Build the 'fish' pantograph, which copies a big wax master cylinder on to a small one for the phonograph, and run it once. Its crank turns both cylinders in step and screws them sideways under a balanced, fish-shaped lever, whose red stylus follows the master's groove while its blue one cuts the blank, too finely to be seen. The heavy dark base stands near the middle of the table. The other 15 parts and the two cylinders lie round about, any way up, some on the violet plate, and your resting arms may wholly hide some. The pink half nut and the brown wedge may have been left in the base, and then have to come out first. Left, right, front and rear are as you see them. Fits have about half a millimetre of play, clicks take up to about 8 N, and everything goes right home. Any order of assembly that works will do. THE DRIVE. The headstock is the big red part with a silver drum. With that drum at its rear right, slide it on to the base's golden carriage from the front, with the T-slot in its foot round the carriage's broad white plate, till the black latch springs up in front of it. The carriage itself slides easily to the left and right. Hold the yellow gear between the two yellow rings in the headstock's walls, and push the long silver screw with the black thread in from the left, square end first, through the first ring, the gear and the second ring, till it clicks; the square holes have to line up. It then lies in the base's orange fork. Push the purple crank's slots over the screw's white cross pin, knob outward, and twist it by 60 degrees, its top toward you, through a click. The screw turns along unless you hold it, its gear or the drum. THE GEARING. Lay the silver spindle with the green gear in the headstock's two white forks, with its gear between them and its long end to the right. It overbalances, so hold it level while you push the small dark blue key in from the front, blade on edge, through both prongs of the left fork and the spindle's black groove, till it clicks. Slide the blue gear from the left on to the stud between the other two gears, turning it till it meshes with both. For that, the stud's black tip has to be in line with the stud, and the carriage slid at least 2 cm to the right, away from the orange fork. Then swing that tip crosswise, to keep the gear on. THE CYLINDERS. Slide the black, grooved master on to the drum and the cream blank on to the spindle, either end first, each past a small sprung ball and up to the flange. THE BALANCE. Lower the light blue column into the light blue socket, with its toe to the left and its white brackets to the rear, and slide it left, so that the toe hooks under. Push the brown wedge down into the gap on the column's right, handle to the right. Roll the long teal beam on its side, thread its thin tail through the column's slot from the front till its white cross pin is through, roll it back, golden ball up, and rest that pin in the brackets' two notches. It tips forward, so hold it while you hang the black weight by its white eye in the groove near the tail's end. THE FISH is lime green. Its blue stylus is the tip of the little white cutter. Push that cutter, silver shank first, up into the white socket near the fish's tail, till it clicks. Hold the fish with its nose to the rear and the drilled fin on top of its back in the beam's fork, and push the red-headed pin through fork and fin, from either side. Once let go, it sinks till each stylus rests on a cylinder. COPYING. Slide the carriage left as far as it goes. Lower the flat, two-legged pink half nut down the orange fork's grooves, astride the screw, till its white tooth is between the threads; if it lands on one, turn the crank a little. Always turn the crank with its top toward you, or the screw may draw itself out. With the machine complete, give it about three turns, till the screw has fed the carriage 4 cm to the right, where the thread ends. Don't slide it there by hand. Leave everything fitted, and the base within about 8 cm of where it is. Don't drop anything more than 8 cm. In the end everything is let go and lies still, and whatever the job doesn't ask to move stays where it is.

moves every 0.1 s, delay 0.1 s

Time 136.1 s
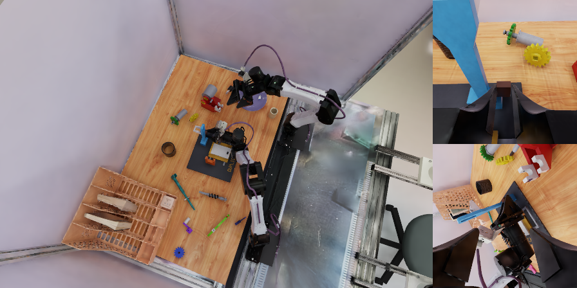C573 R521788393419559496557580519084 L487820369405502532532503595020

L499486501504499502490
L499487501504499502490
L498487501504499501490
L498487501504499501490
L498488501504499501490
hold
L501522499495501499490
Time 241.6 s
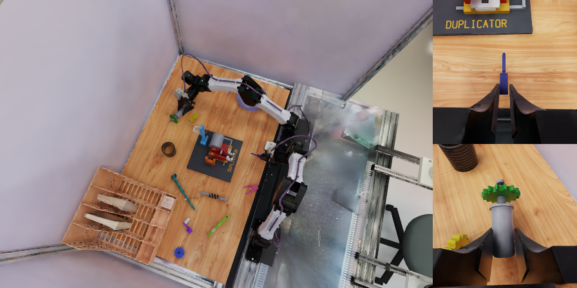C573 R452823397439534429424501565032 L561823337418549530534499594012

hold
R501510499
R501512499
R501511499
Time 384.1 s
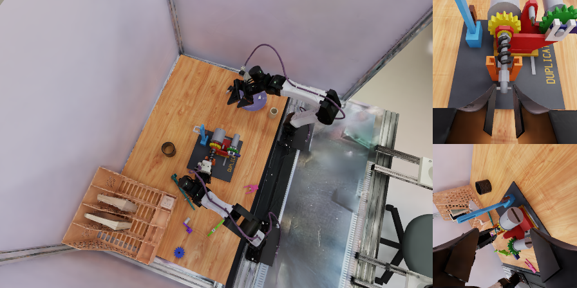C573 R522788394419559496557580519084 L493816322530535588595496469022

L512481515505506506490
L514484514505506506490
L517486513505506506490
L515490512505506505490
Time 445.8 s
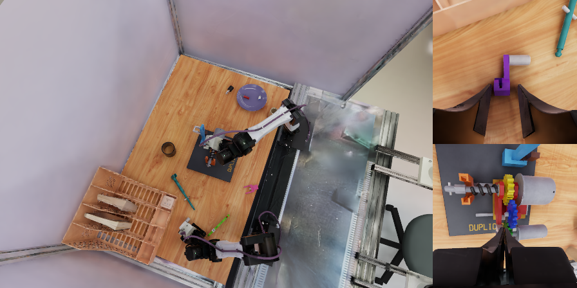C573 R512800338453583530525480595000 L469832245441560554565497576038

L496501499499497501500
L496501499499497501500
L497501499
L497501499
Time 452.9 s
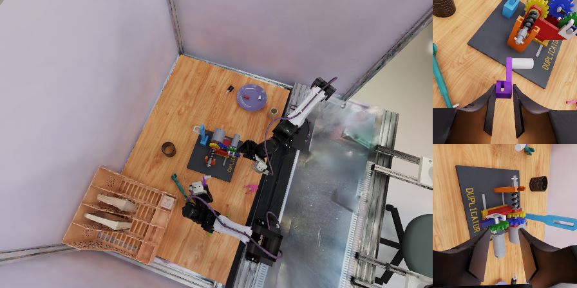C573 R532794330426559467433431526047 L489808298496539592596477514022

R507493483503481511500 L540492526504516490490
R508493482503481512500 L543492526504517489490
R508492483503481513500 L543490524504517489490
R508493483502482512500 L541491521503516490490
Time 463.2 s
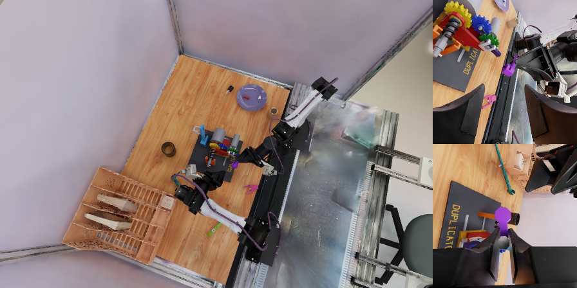C573 R528795321430543443451413493014 L505786308539530587554416505059

R467481492495523499490 L487504488479486478500
R462468490493527503490 L487504488480486478500
R463465492491530505490 L486503489480485478500
R465469494491531505490 L485504488480485478500
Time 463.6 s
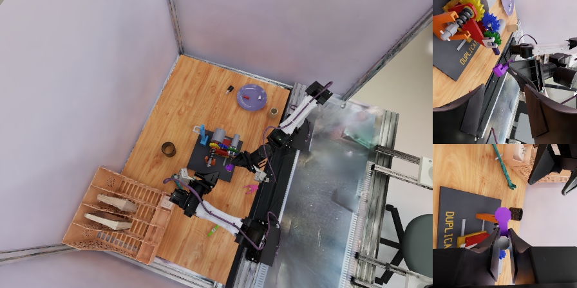C573 R520794317423545455448415503014 L500784305534535587535409523059

R469474495491532505490 L486504488480485478500
R471475495490532506490 L486504488481486478500
R475476494490532508490 L488504488482487479500
R478478494490532508490 L489505489483488481500
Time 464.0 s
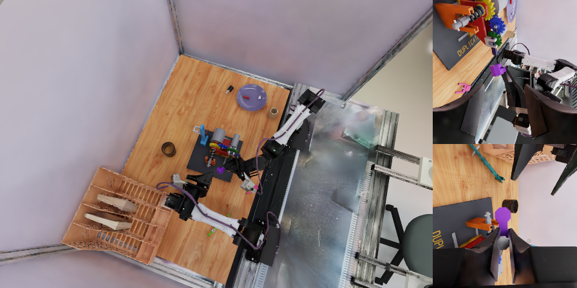C573 R511790312412540473454414522014 L495783303529540587513408538059

R486482500493525507490 L494506492486491486500
R489483500493524508490 L496507493488493488500
R492484501493522508490 L497507494489494490500
R491484498493521508490 L496507494490495492500
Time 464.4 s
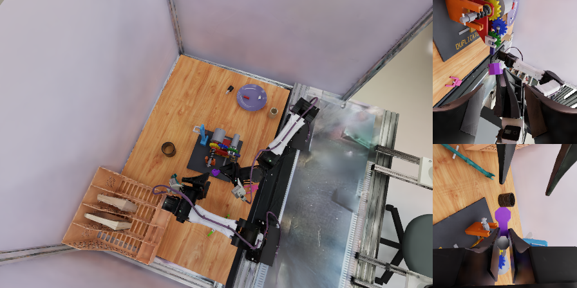C573 R506789309407534489465414536014 L492782301527543586497411545059

R494486496494519507490 L497508495491496494500
R496487499495517507490 L499508496492498496500
R497486499496516507490 L500509496493499497500
R499487501497514506490 L500509497493499498500
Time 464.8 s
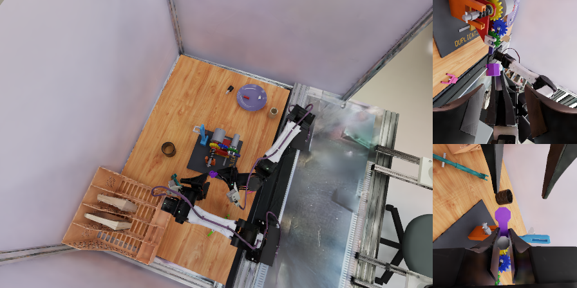C573 R504789306404529501475415546014 L491781300527544586492413548059

R499488500497514506490 L500509497494499499500
R500488499497514506490 L500508497495499499500
R500489499498513506490 L500505498496500500500
R502490501499510505490 L500503499
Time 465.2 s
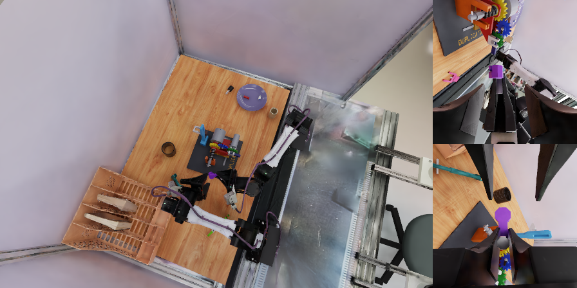C573 R502788304403525508483416551014 L491783300526548584490415551059

R503490505500507503490
R503488506500506503490
R502487505501505503490
R502487505501505502490
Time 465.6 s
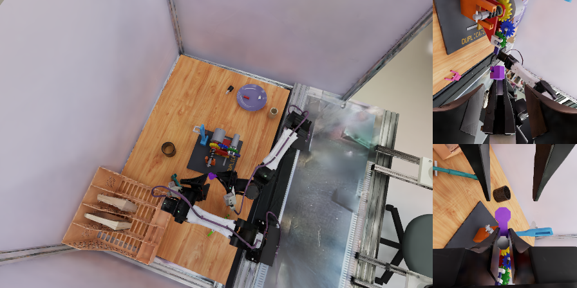C573 R503789303403523512486416553014 L491784299527550583490416554059

R502488503501504502490
R501491502
R501497502
R501500502
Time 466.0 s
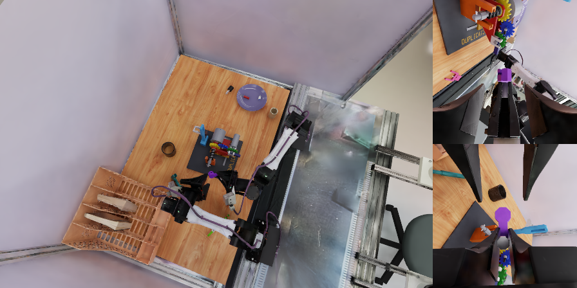C573 R503786304403521515490416553014 L491784299526550583490416553059

hold
hold
hold
hold
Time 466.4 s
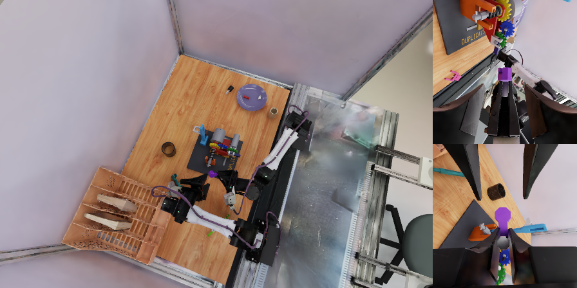C573 R503786304404521516490415552014 L491784299526550583490416553059

L505503506501500500500
L508505511502499500500
L510506512
L514506513
L512501512
L511499511
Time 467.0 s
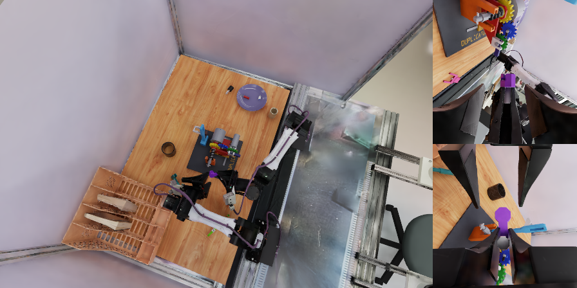C573 R503786304404521516490415552014 L493787302527549583488416554059

L509498508
L509500507
L510500507
L511501507
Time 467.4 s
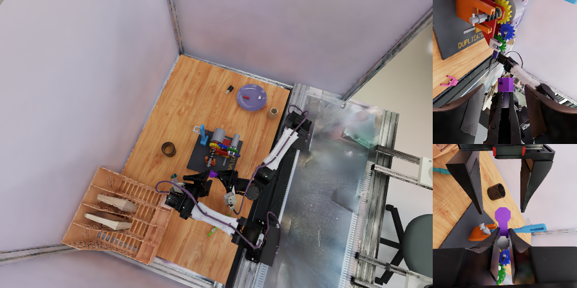C573 R503786304404521516490415552014 L494787304526549583489416553059

L511501508
L509500505
L507500503
L506499501
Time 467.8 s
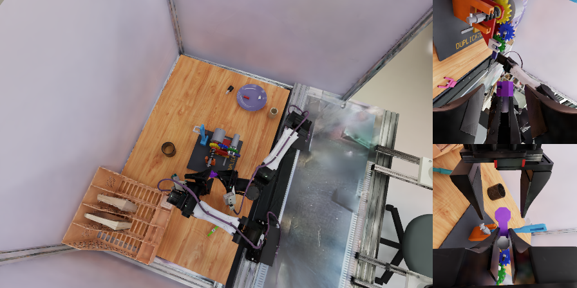C573 R503786304404521516490415552014 L495788306526548584489416552059

L507499501
L507499500
L507499500
L506499500
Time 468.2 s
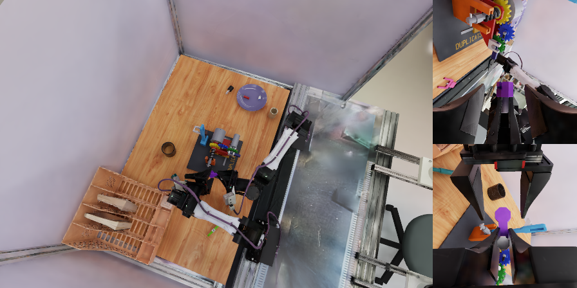C573 R503786304404521516490415552014 L496788306526548584488416552059

L503499501
hold
L500502500
L500502500
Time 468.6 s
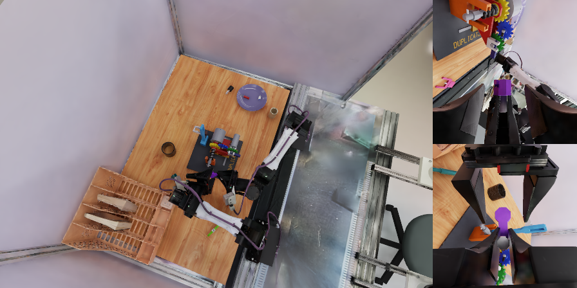C573 R503786304404521516490415552014 L497787306525548584489415552059

L500502500
hold
L500501500500500499460
L500501500500500499460
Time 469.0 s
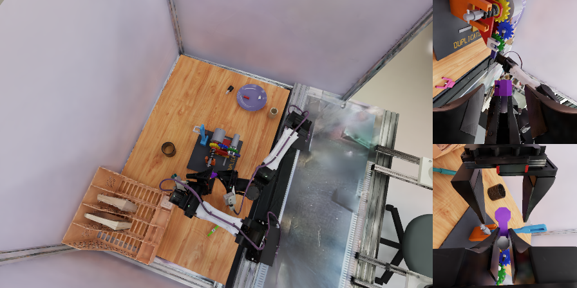C573 R503786304404521516490415552014 L497787306525548584489415552054

L500501500500500499460
L500500500500500499476
L500500500500500499476
L500500500500500499476
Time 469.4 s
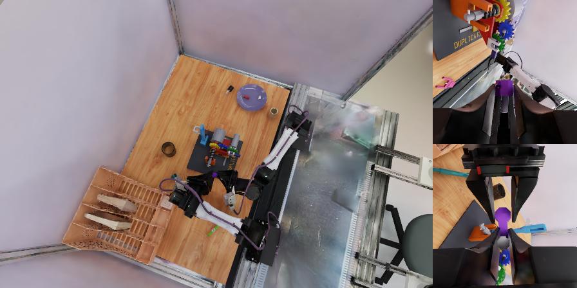C573 R503786304404521516490415552014 L497787306525548584489415552025

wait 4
R500500499500500500514
R500501500500500500511
R500500500500500500510
hold
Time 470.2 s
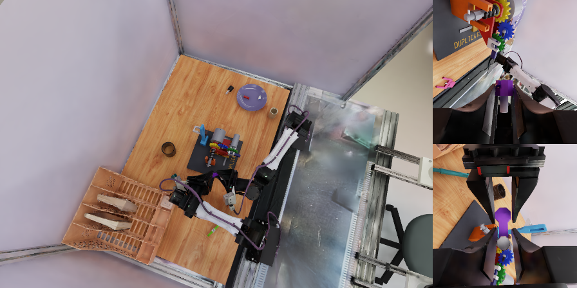C573 R503786304404521515490415552024 L497787306525548584489415552025

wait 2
R505498498
R510496495
R514494493
R517493492
R516491495
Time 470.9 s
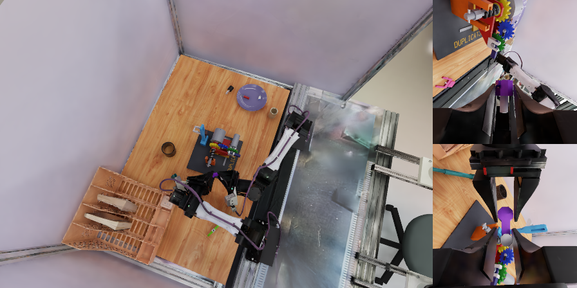C573 R505786302403522514488415552025 L497787306526548584488416552025

R513490496
R512491497
R511491497
R511491497
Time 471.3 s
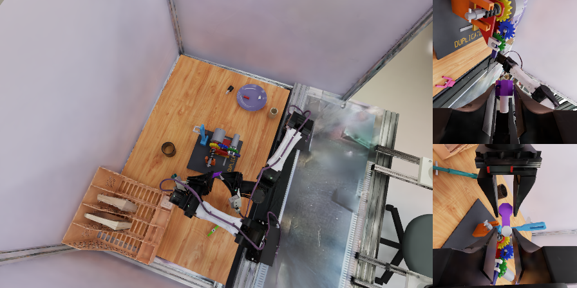C573 R508785301403522513488415552025 L497788306526548584488416553025

R511490497
R508491498
R506493499
R504494501
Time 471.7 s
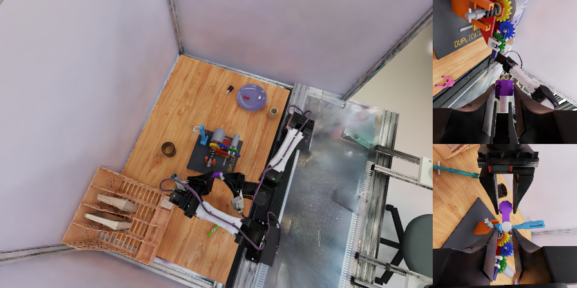C573 R510784300403522514488415552025 L497788306526548584488416553025

R503494501
R503494501
R503494501
R502494501
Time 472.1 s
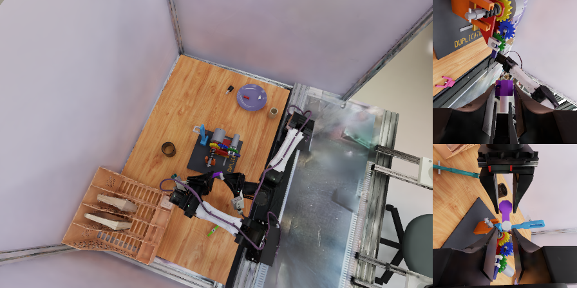C573 R511783300403522514488415552025 L497788306526548584488416553025

R501496501
R500498502
hold
hold
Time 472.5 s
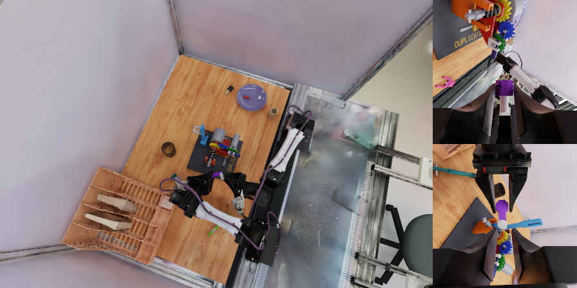C573 R511782300403521515490415552025 L497788306526548584488416552025

hold
hold
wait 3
R498491509501498497540 L499504501501503504490
R495480519503497495540 L498508501503507508490
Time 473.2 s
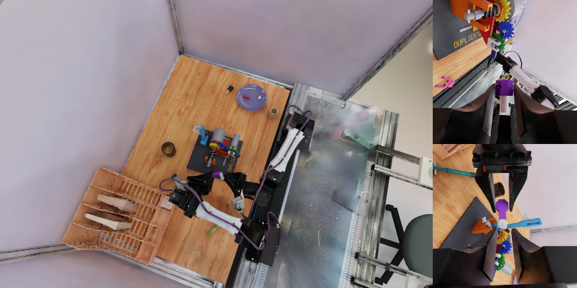C573 R511782300404521516490415552030 L497787306526548584488415552025

R493469528504495494537 L498511502504511512490
R493472524503495495510 L500510501503510510490
R493472527504494494506 L502510500504511511490
R495477527506493492500 L505510500504512511490
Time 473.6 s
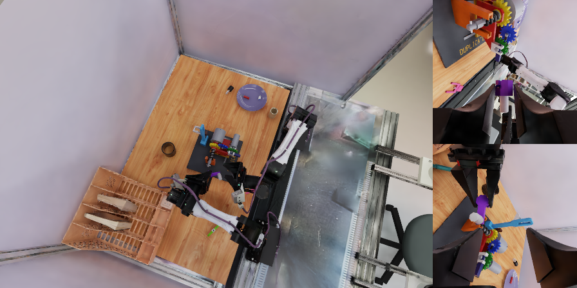C573 R511773306404523515487415551072 L495790307527548584498413550025

R496478530508491490500 L505511501505514513490
R497484524507493492500 L506509501503511510490
R497485527506491490500 L506511500504512511490
R497490530506488487500 L505512500505514512490
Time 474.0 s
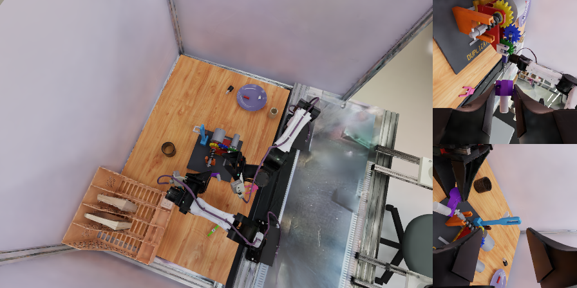C573 R510766315405528512481414547072 L494792308530547583512412546025

R496495531507487485500 L504512501505514512490
R493500534506485482500 L503516502507516514490
R492507531506482479500 L504518502508518516490
R489518525505479476500 L503519502510520518490
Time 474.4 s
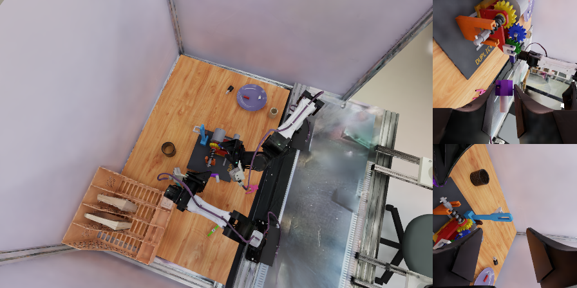C573 R509761327408538507468415542072 L493796309533547582528412539025

R489526522505478474500 L502520503511521519490
R495529518501477474500 L503520503511521519490
R501529515498476473500 L504519503512521520490
R508527513494475474500 L504519504513521520490
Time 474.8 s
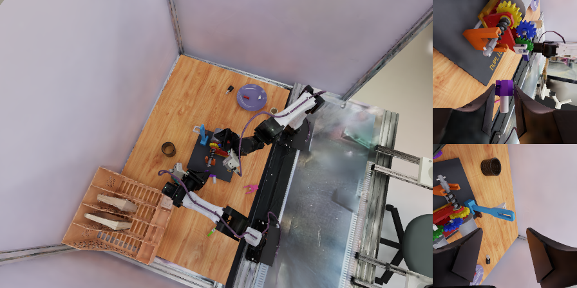C573 R505766337418557498446423534072 L491802310539546580549416524025

R513522511490476475500 L503519504514521519490
R518518509487476477500 L502520505514521519490
R522514507484477478500 L503520505514521518490
R526509504481477480500 L505518504514519517490
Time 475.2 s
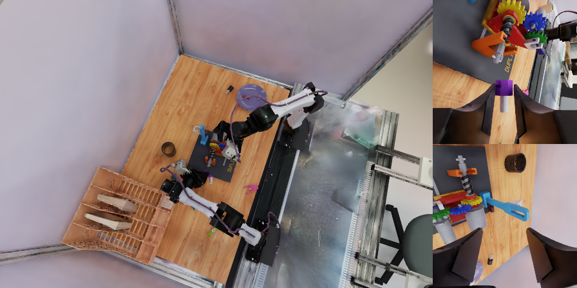C573 R507772346434573483426440530072 L489809312545544578567426504025

R529505502478478482500 L505515504513518515490
R532498498475479485500 L506512503512516513490
R532492495473480487500 L505510504511514511490
R530490493471481489500 L508506502507510506490
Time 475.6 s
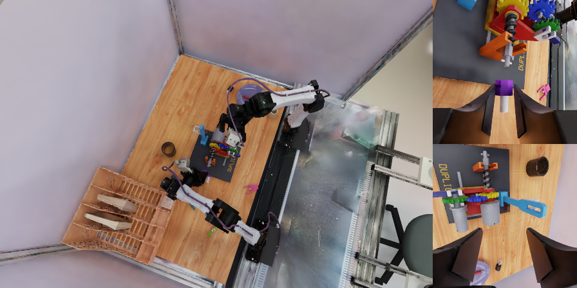C573 R513774352450578463414458529072 L488814314549543576577439484025

R526490492469482490500 L509503500504507503490
R516503495468484489500 L509500499502504500490
R507513497468485489500 L509498498501503499490
R495526497473487490500 L509498498500502498490
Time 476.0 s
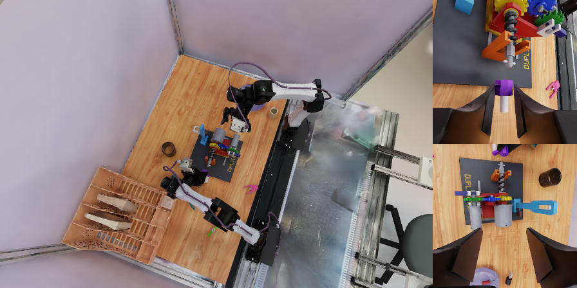C573 R518772356459571442409473530072 L488816315551542575580444477025

R488538497477489490500 L509498498500502497490
R485543497481491492500 L509498498499502497490
R490532495485493495500 L507499498
R489531498486495497500 L504500499
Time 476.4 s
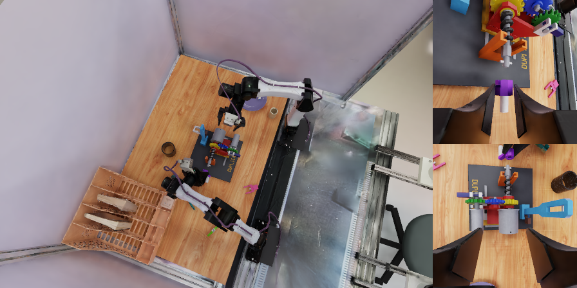C573 R514781358469565430405486529072 L489815314553541574579444475025

R488532501486496498500
R486540505485497496500
R489535503486497496500
R491533502486497497500
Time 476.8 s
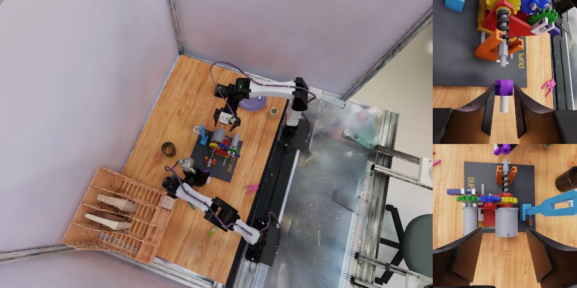C573 R510790361471562427405490529072 L490815314554541574578442475025

R495527500486497499500
R496526500486498499500
R497527501486498498500
R499519498488498498500
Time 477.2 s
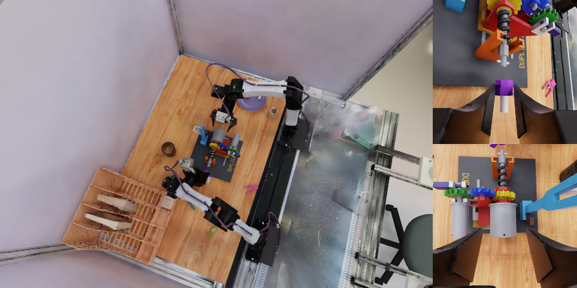C573 R508798364472560425405493530072 L490815314554541574578442475025

R500516496488498499500
R502514495488498499500
R502515496488499498500
R502516497488499497500
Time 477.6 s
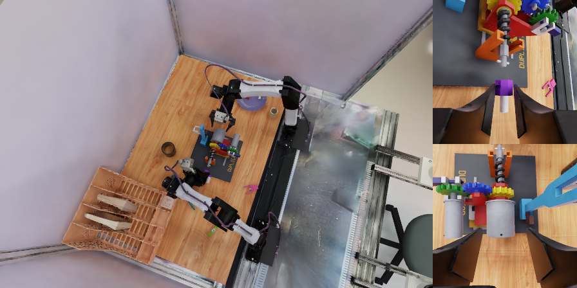C573 R506801365472558424405493530072 L490815314554541574578442475025

R503516497488499497500
R504516496488499497500
R504516496488499498500
R504513495488499498500
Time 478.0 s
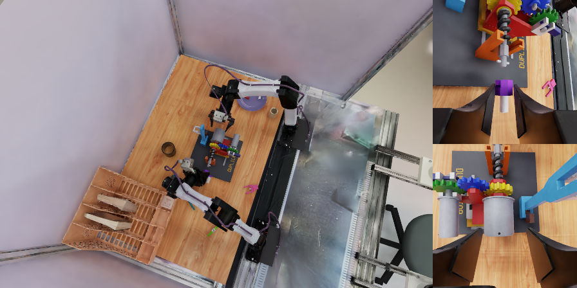C573 R506804366472557423405495531072 L490815314554541574578442475025

R504510494489498498500
R505507494489498498500
R505506493489498498500
R505505493489499498500
